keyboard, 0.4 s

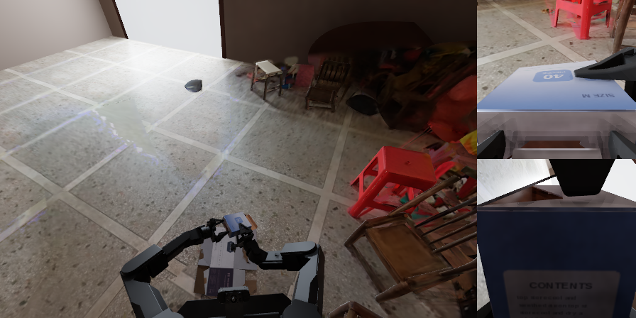R -12 1143 560, -49 1 87, 26 -95 16, 62. L -93 1109 554, 86 25 44, 46 0 -89, 71. Camera 1464, -1 71 70, 100 1 0

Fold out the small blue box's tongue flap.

R> a1 s1 x10 L> a2 f6 s3 x4
